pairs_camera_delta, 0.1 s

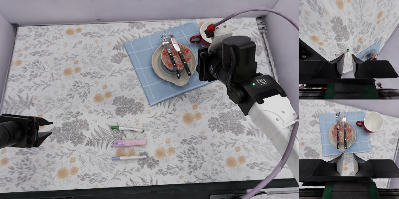R 175 -111 637, -22 -50 84, 96 -28 9, 30. L -305 84 574, -2 -1 100, 11 -99 -1, 26. Camera 746, 0 -32 -95

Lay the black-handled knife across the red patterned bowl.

R: position x=+28 y=+37 z=-18 rotation rx=-1.6 ry=-0.3 rz=-1.1 grip=+1 | L: position x=+0 y=+0 z=+0 grip=+1
